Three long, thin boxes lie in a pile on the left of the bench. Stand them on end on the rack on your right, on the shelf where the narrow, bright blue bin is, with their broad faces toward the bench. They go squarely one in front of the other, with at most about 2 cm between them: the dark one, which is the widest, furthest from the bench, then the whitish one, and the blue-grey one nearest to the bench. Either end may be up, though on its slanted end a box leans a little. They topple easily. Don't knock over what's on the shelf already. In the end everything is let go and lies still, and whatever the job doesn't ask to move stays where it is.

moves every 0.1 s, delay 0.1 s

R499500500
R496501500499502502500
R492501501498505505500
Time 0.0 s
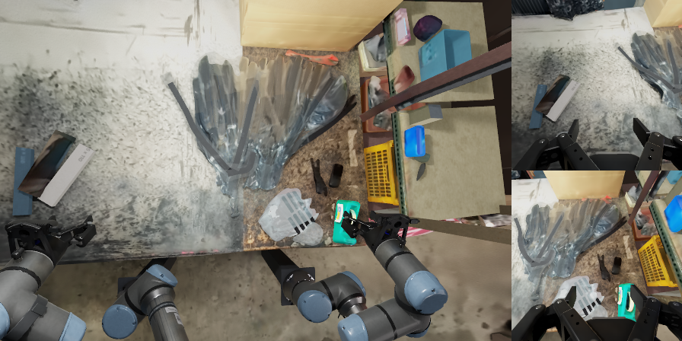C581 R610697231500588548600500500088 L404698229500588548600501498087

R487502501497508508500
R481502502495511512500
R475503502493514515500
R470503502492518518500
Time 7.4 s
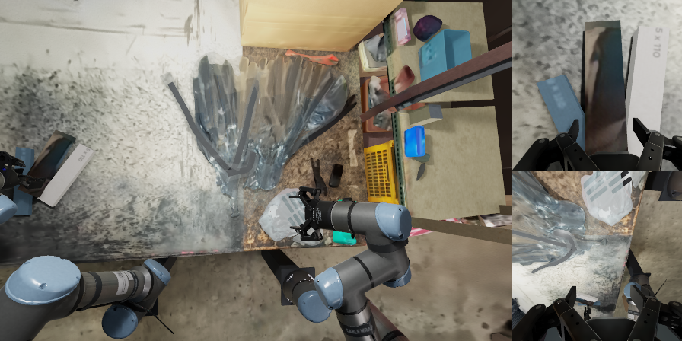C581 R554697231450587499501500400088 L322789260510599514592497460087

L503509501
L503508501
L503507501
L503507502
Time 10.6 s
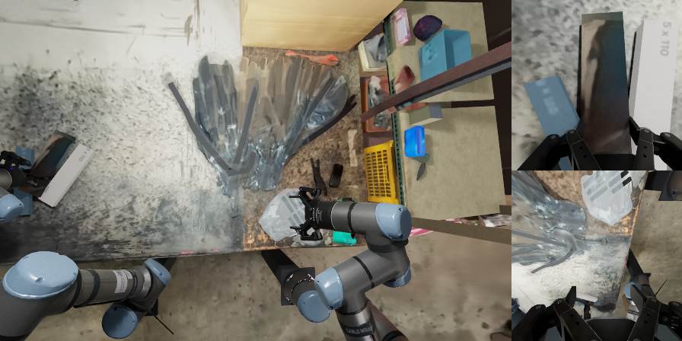C581 R554697231450587499501500400088 L324795261511598514592496461071

L499494500500500500460
L499489500500500500460
L500483500
L500478501
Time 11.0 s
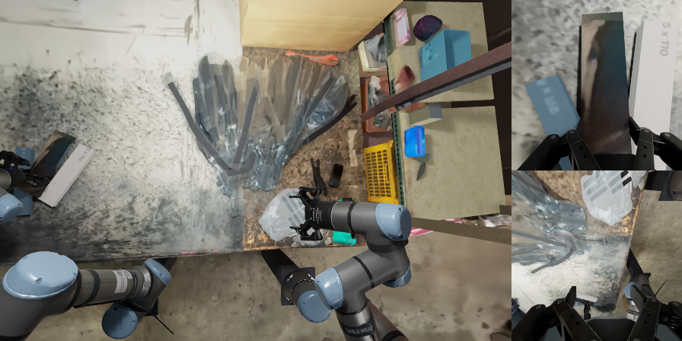C581 R554697231450587499501500400088 L324794261511598514592495461071

L500475501
L500474501
L500474500
L500480500
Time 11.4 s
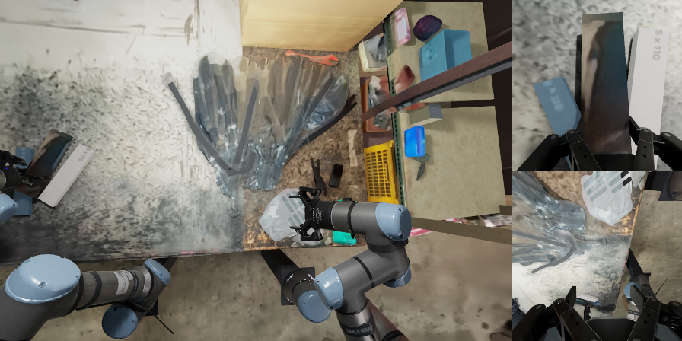C581 R554697231450587499501500400088 L324789261511598514592495461071

L500486500
L500492500
L500495500
L500497501
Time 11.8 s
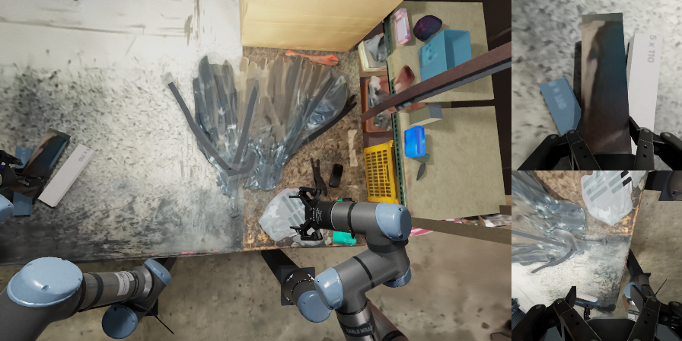C581 R554697231450587499501500400088 L324785261511598514592495461071

L500499501
hold
hold
hold
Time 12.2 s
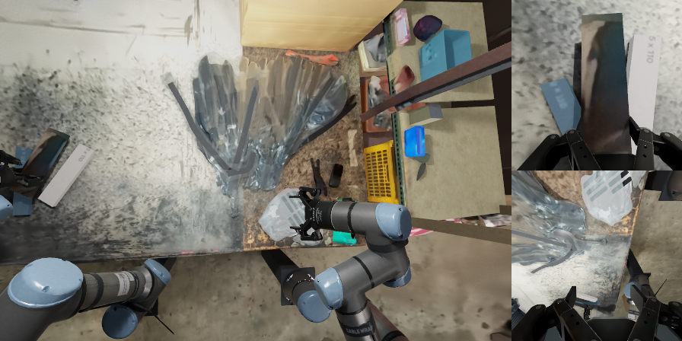C581 R554697231450587499501500400088 L323784261511598514592496461071

hold
hold
hold
hold
L501502499
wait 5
L504497504500501501490
L516492514500503501490
L535483529500507501490
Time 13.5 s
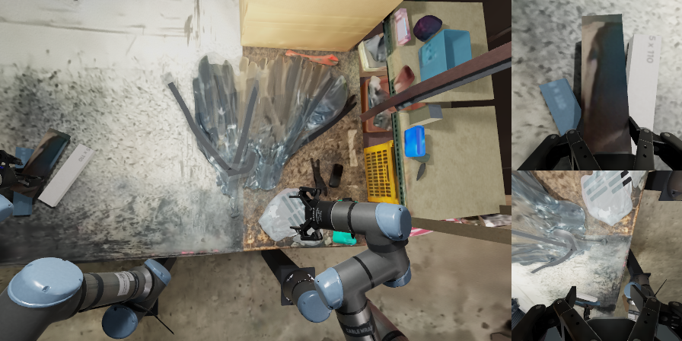C581 R554697231450587499501500400088 L324785261511598514592496461071

L561472547501511501490
L589459563502516501490
L620448574503520500490
L601456560502517500490
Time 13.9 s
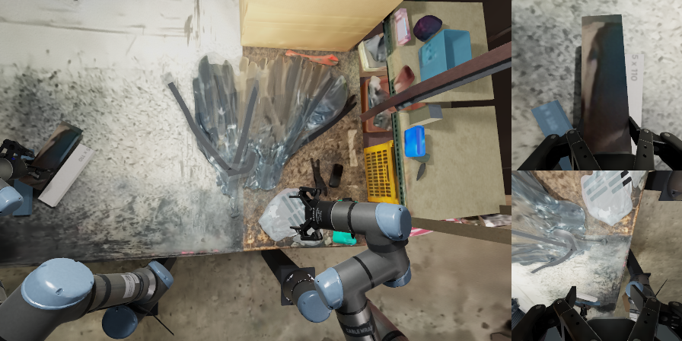C581 R554697231450587499501500400088 L337780270511598514588496453070

L624449561503520500490
L593462543502515500490
L623452545503519500490
L596462533502514500490
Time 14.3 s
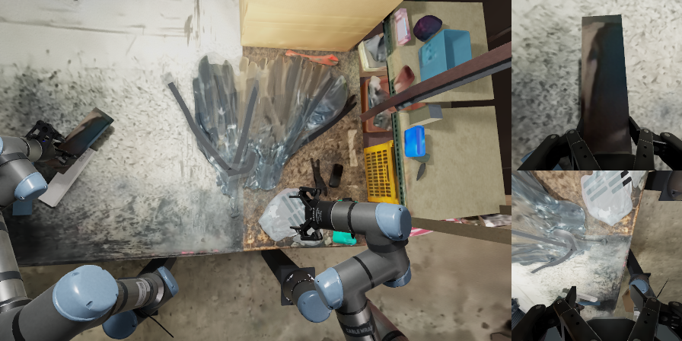C581 R554697231450587499501500400088 L365769284514598513580497440070

L632450533503519500490
L604460524502515500490
L641448520503520499490
L610459513502515499490
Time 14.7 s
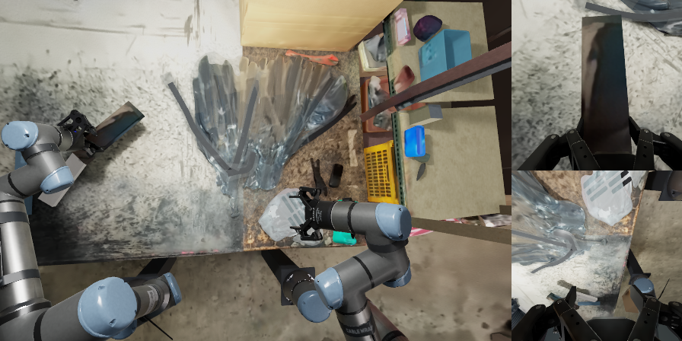C581 R554697231450587499501500400088 L393759291516598513571498429070

L646447504502520499490
L613458500502516499490
L648446488502521499490
L614457487502516499490
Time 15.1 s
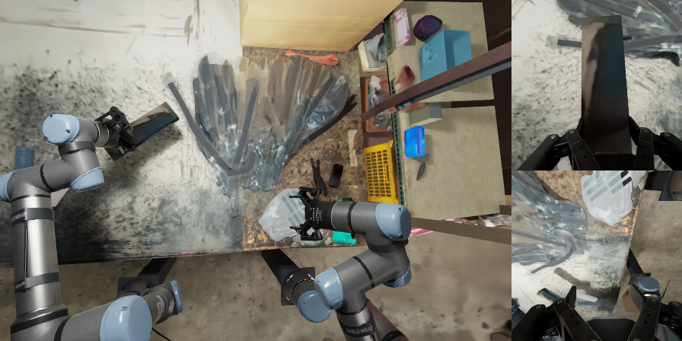C581 R554697231450587499501500400088 L423748292519598512559498420070

L645446471503521499490
L611458474502516499490
L638448456502521498490
L605459463502516498490
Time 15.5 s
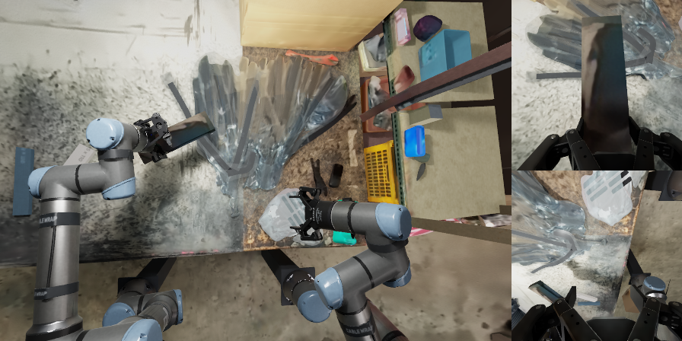C581 R554697231450587499501500400088 L454738286521597510546499411070

L627450444502520498490
L596461454502515498490
L614453435502519498490
L585464448501514499490
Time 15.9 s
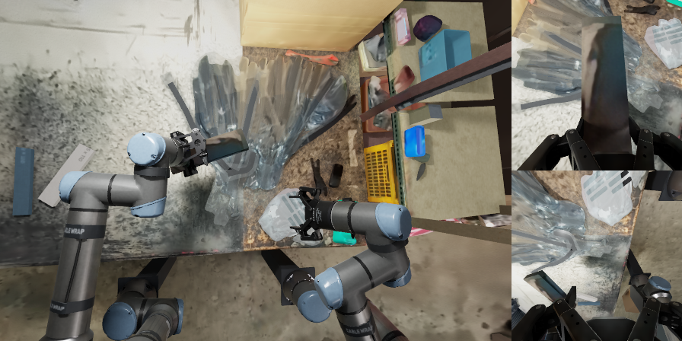C581 R554697231450587499501500400088 L482727274524597508532500405070

L598457430501517498490
L602453417501519498490
L582461430501515498490
L580460423501516498490
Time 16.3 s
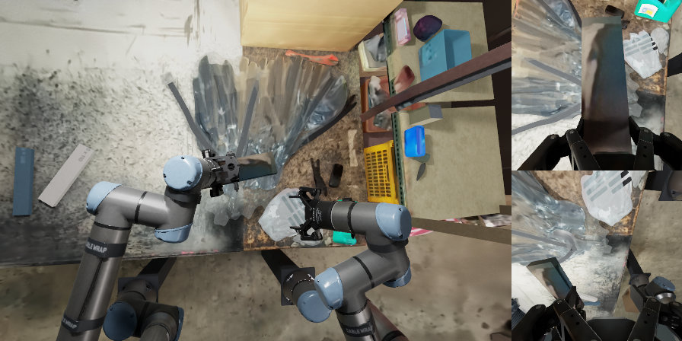C581 R554697231450587499501500400088 L505718258526596505519500402070

L571463424501515498490
L562466428501514498490
L548472441501511498490
L531480459501507499490
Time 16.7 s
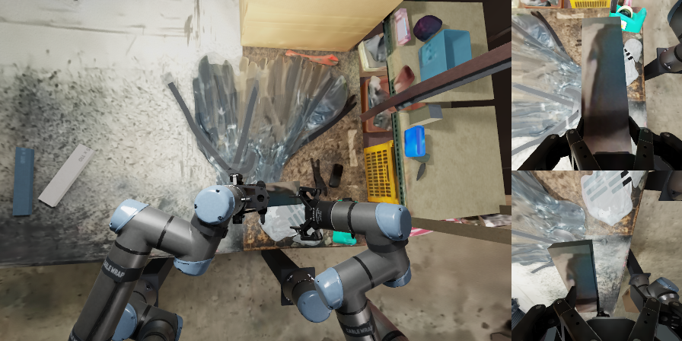C581 R554697231450587499501500400088 L522710239528596502506500400070

L518487475500504499490
L509492487
L505495493
L502496497
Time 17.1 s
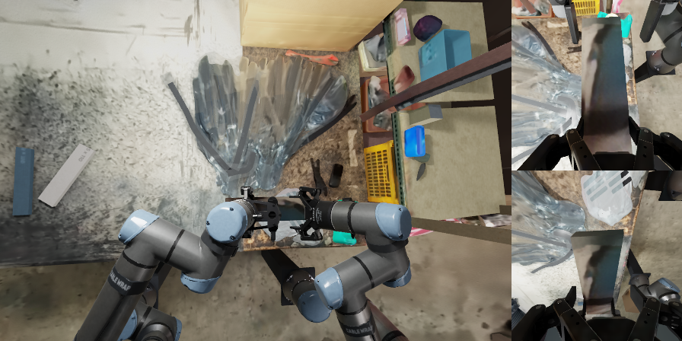C581 R554697231450587499501500400088 L527707231529596501502500400070

L501497498
L501497499
L500498499
hold
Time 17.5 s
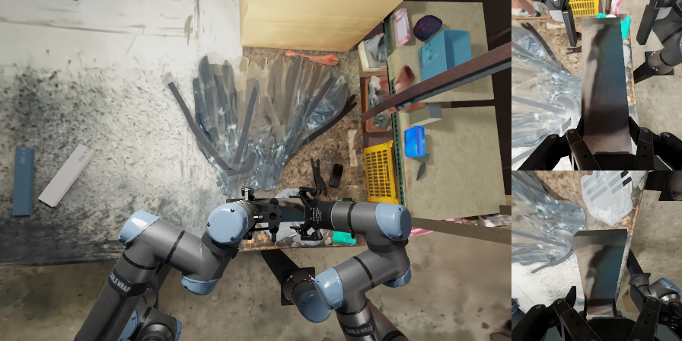C581 R554697231450587499501500400088 L528706231529596500501500400070

hold
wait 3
L503495500500501499490
L505490500499501497490
L508485500499501496490
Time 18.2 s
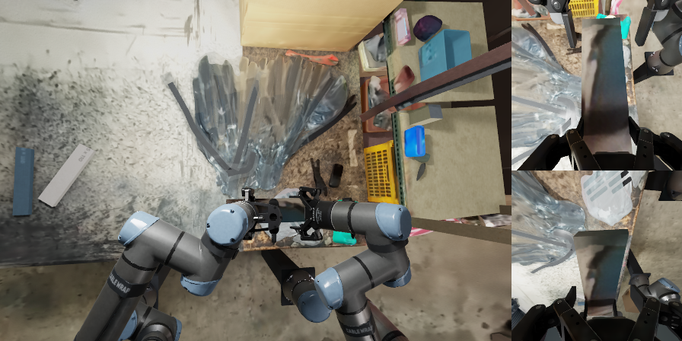C581 R554697231450587499501500400088 L528705231530596501501500400070

L510482500499501497490
L511481501
L511480501
L512480501
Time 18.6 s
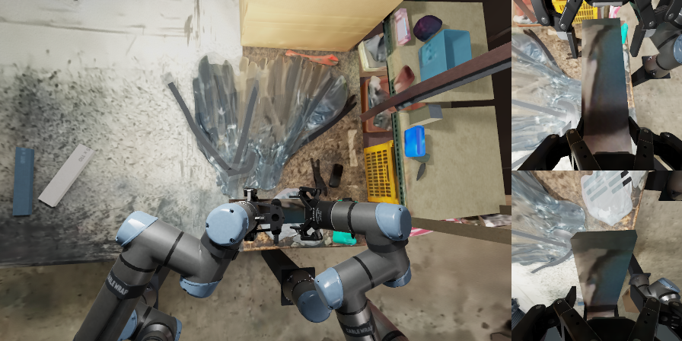C581 R554697231450587499501500400088 L530701230532595500500500400070

L512482501
L509487501
L506492500
L504496500
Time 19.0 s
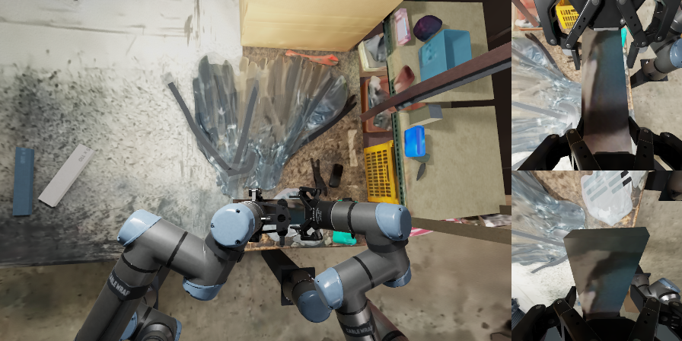C581 R554697231450587499501500400088 L532696230532595499500499400070

L502498500
hold
hold
hold
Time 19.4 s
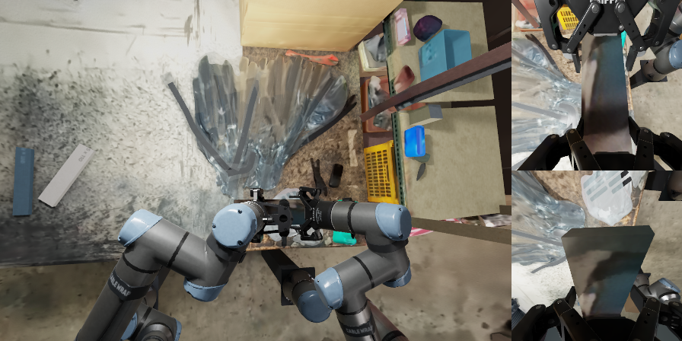C581 R554697231450587499501500400088 L533695230532595499500499400070

R500500500500500500460
R500500500500500500460
R500500500500500500460
hold
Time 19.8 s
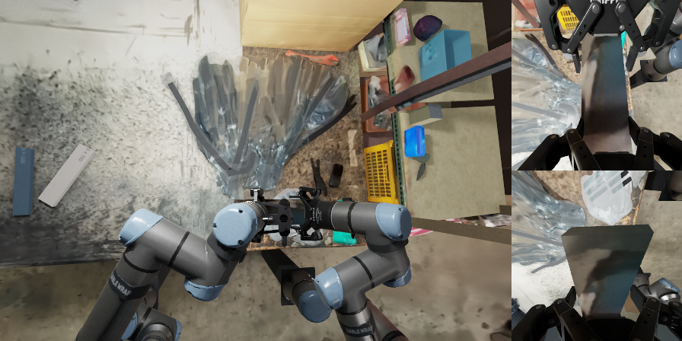C581 R554697231450587499501500400082 L533696230532595499500499400070

R500500500500500500460
R500499500500500500460
R500499500500500500460
R500499499500500500460 L500500501500500499517
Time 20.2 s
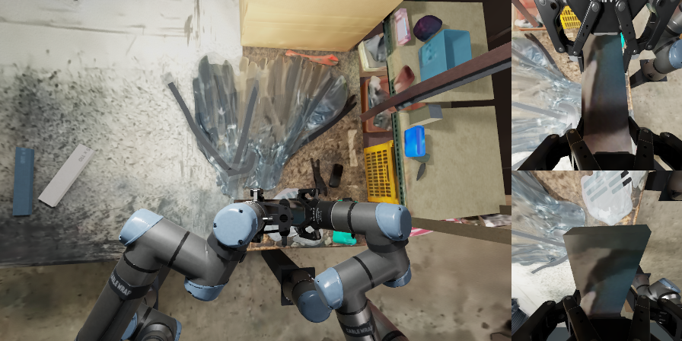C581 R554697231450587499501500400072 L533696230532595499500499400070

R500500499 L500500501500500499517
R500500499 L500500500500500500517
R499500499 L500500500500500500517
L498494500500500500517
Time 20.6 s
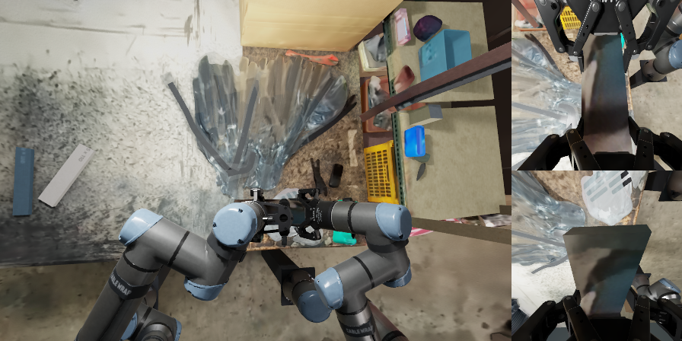C581 R554697231450587499501500400072 L533696231533595499500499400077

L495489500
L493483500
L492480500
L492478500
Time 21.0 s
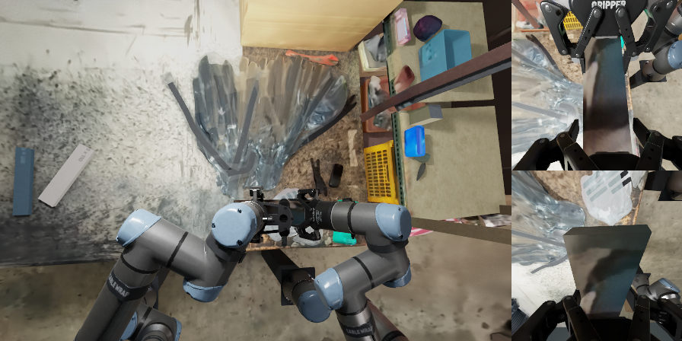C581 R554697231450587499501500400072 L533693231533595499500499400087

L492478499
L494484499
L496489500
L497494500
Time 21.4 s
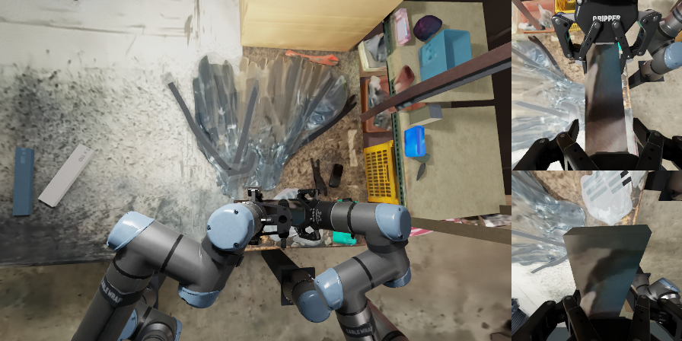C581 R554697231450587499501500400072 L531688231533595499500499400087

L498497500
hold
hold
hold
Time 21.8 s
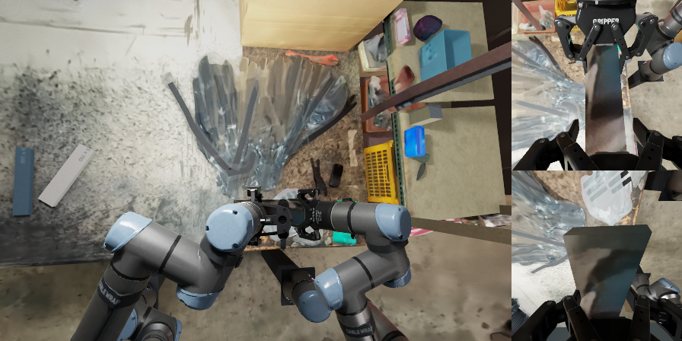C581 R554697231450587499501500400072 L530687231533595499500499400087

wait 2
R504500503
R514503511502501496490
R529507522505502491490
R550510535508503485490
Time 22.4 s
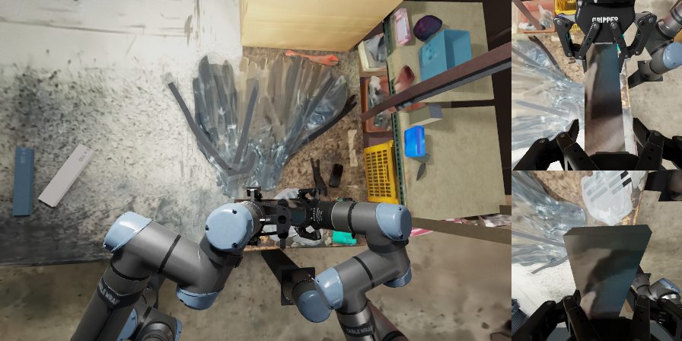C581 R555697232451587500501500400072 L530687231532595499500499400087

R572513547511504478490
R596513556513504472490
R618510561513504466490
R597507548510503472490
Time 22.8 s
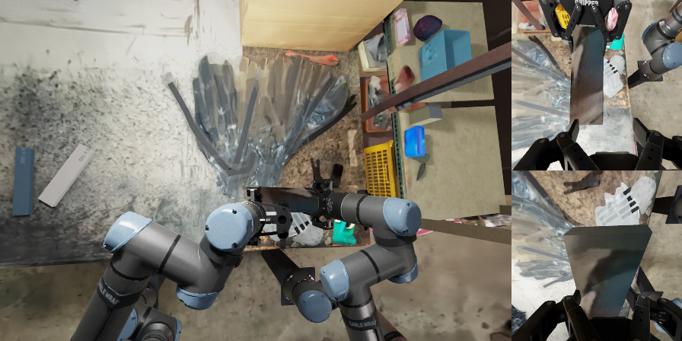C581 R571700241466594508498508400072 L530687231532595499500499400087

R613502546509503469490
R628496543507504465490
R605495532505503471490
R623488530504503466490
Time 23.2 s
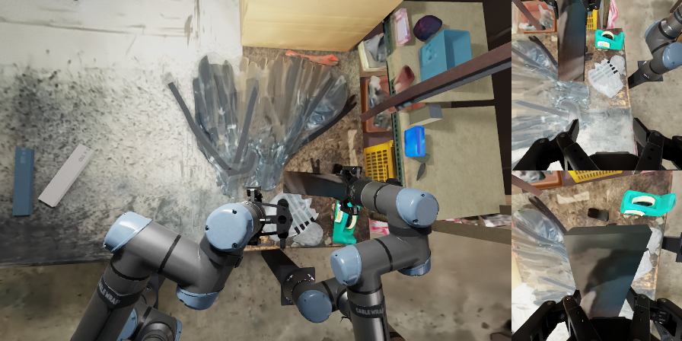C581 R598701252493598516499516401072 L530687231532595499500499400087

R636481524502503463490
R610482518501502470490
R624475513498503466490
R631468506496503464490
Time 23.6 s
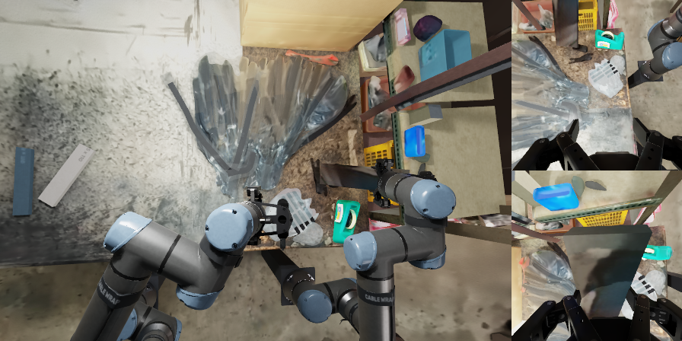C581 R628698258521596518501518402072 L530687231532595499500499400087

R604473503496503471490
R611466497494503470490
R610461492492503470490
R611457488490504469490
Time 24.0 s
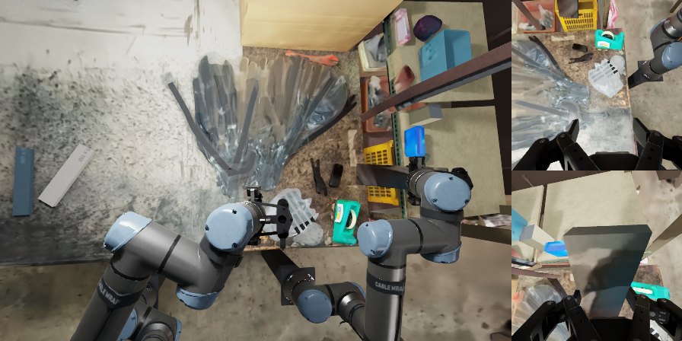C581 R656691258546588513502513401072 L530687231532595499500499400087

R604457485489504471490
R588461485490504475490
R565469487492503481490
R542479491494502488490
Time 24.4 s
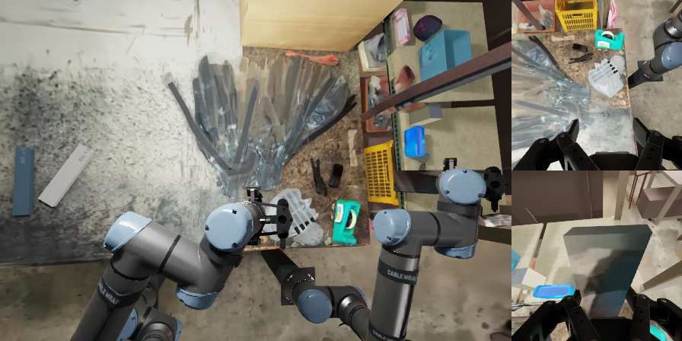C581 R680681254565576504501504400071 L530687231532595499500499400087

R524488494496501493490
R512494497498500496490
R506497499
R503499500
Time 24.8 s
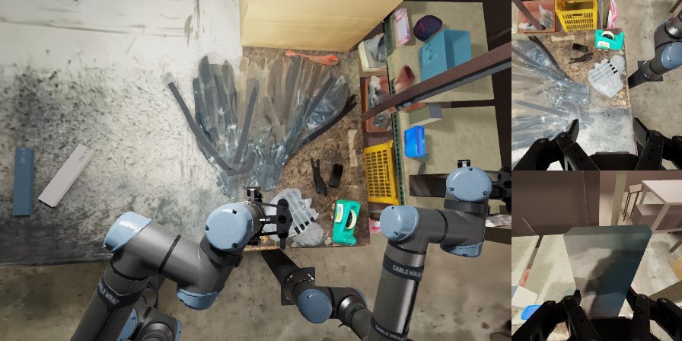C581 R688677252571570500500500400071 L530687231532595499500499400087

hold
hold
hold
hold
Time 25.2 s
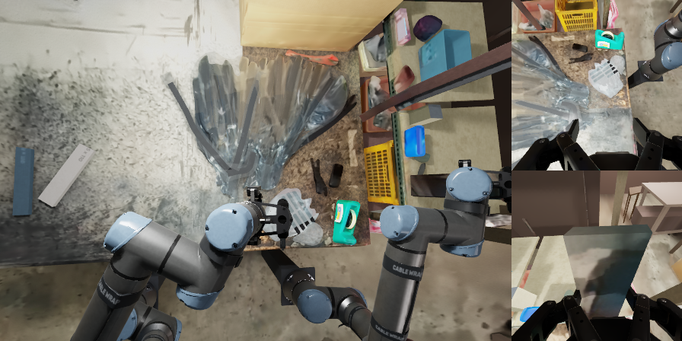C581 R689677252572570500501500400071 L530687231532595499500499400087

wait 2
R505500500500500498490
R512500499500501496490
R518501499500501494490
R522501499500501493490
R524501500500501492490
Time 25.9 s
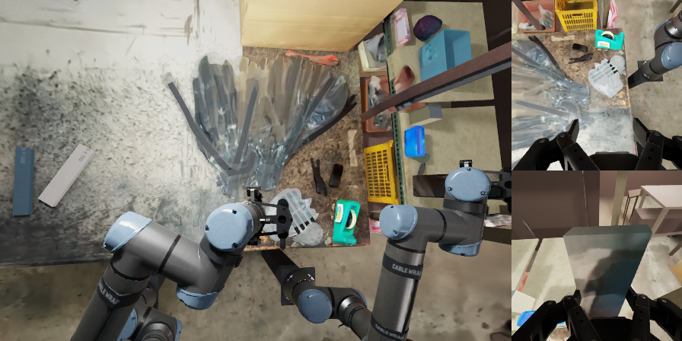C581 R691677252574568500500500400071 L530687231532595499500499400087

R518501500500500493490
R519502500500500494490
R519502500500500494490
R521503500500500493490
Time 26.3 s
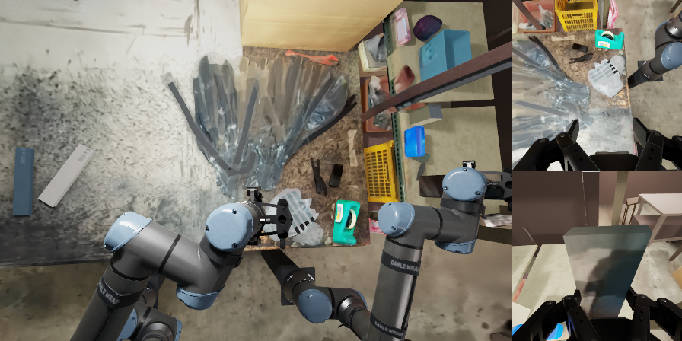C581 R696678252578563500500500400071 L530687231532595499500499400087

R523503500500500493490
R524504500500500493490
R519503500500500494490
R519503500500500495490
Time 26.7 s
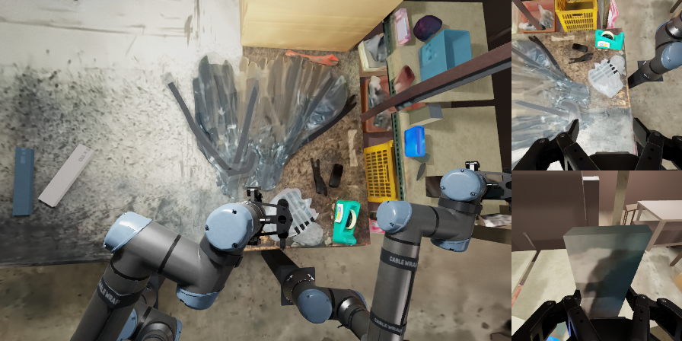C581 R701678251581559500500500400071 L530687231532595499500499400087

R519504500500500495490
R521505500500500495490
R522506500500500495490
R523506500500500495490
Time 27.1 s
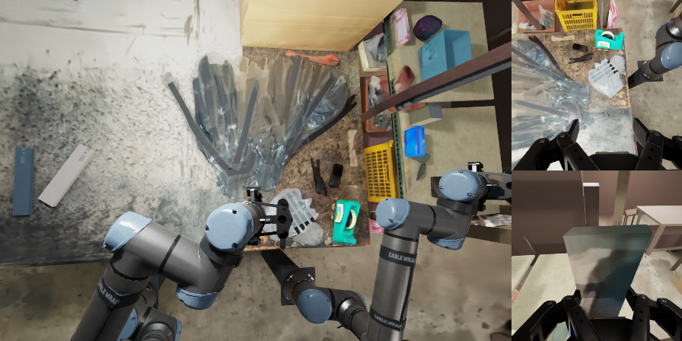C581 R706679251583555500500499400071 L530687231532595499500499400087

R522506500500500495490
R521507500500500496490
R520507500500500497490
R518507500
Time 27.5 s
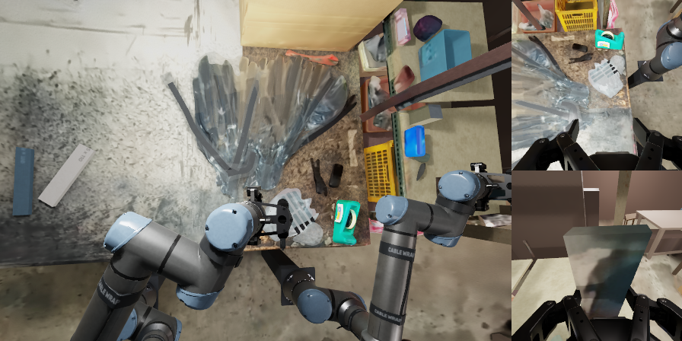C581 R711681251586552500500499400071 L530687231532595499500499400087

R517506500500500498490
R515506500
R512505500
R510505500
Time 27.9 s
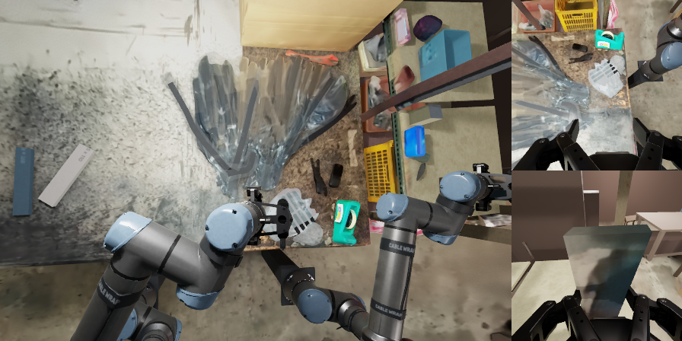C581 R715682251586550500500499400071 L530687231532595499500499400087

R508506500
R507506500
R507507501
R506507501
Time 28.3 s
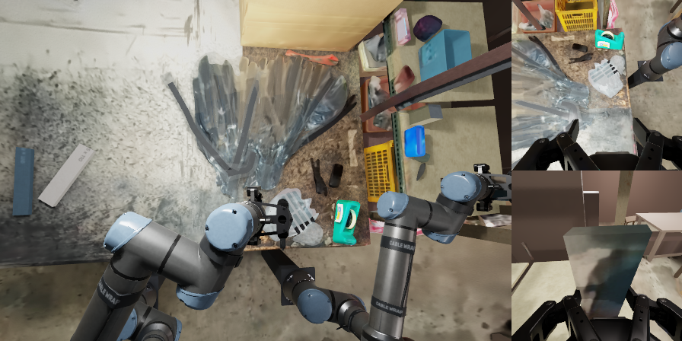C581 R718683251587550500500499400071 L530687231532595499500499400087

R506506501
R505506501
R504505500
R503505500
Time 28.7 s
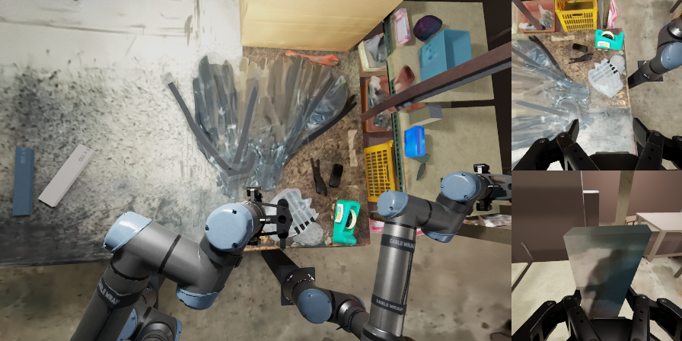C581 R719685251587550500500499400071 L530687231532595499500499400087

R502505500
R501505500
R500505501
R500505501
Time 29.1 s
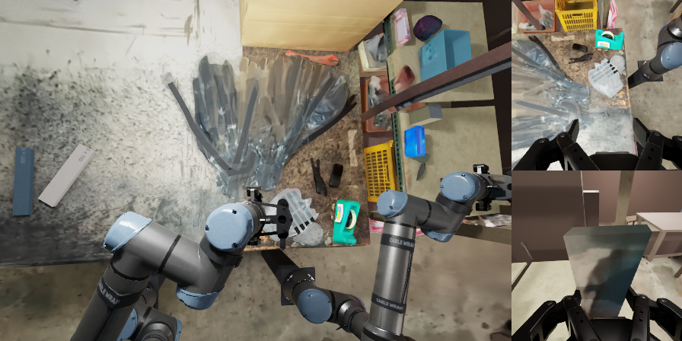C581 R720686251587550500500499400071 L530687231532595499500499400087

R500505501
R500505501
R500505501
R500504500
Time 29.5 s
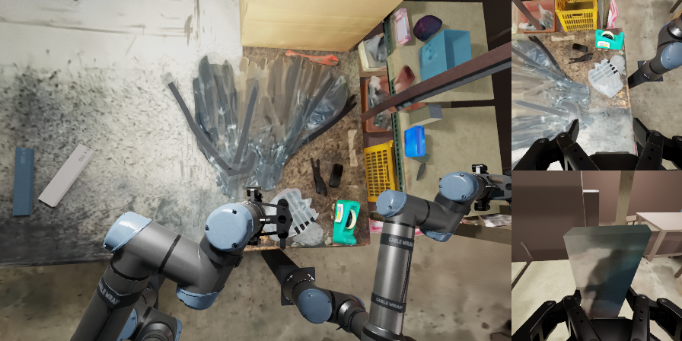C581 R720687251587550500500499400071 L530687231532595499500499400087

R500504500
R500504500
R500504500
R500504500
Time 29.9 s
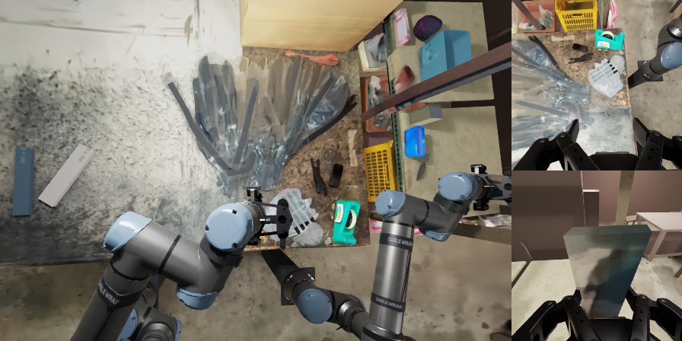C581 R720688251587550500500499400071 L530687231532595499500499400087

R500503501
R500503501
R499503501
R499503501
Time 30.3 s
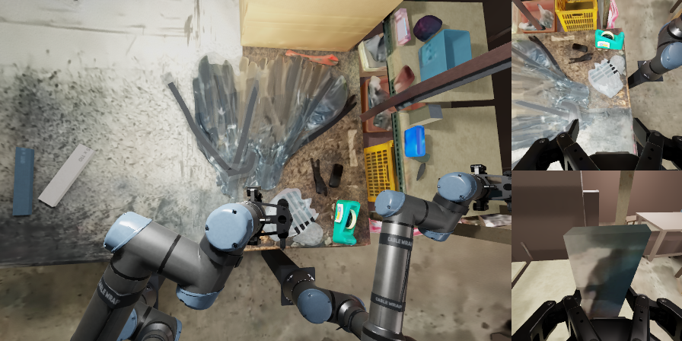C581 R720688251587550500500500400071 L530687231532595499500499400087

R499503501
R499503501
R499503501
R499503500
R499503500
R499503500
R499503500
R499503501
R499502501500500500517
R499501501500500500517
R499501501500500500517
R499501501500500500517
